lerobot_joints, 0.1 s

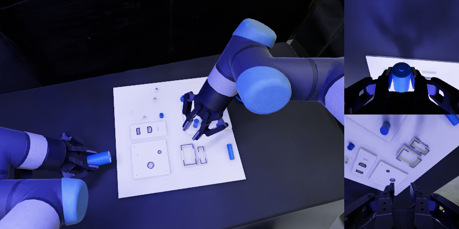R joints -195 -93 124 -99 -69 43, 372 -116 151, -23 44 -87, -88 -47 0, 29. L joints -195 -89 139 -148 -119 -106, 376 168 100, -1 -50 -86, 100 -1 0, 31. Camera 146 8 748, 43 -12 -90, -26 -97 1
{"right_j1.pos": -194.9, "right_j2.pos": -93.2, "right_j3.pos": 123.5, "right_j4.pos": -99.2, "right_j5.pos": -68.6, "right_j6.pos": 43.0, "right_grip.pos": 34, "left_j1.pos": -194.5, "left_j2.pos": -89.5, "left_j3.pos": 139.4, "left_j4.pos": -147.8, "left_j5.pos": -119.3, "left_j6.pos": -105.7, "left_grip.pos": 36}

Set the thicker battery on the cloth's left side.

{"right_j1.pos": -197.2, "right_j2.pos": -84.9, "right_j3.pos": 120.4, "right_j4.pos": -96.9, "right_j5.pos": -80.5, "right_j6.pos": 17.1, "right_grip.pos": 34, "left_j1.pos": -183.8, "left_j2.pos": -82.8, "left_j3.pos": 139.8, "left_j4.pos": -148.7, "left_j5.pos": -119.9, "left_j6.pos": -93.4, "left_grip.pos": 0}
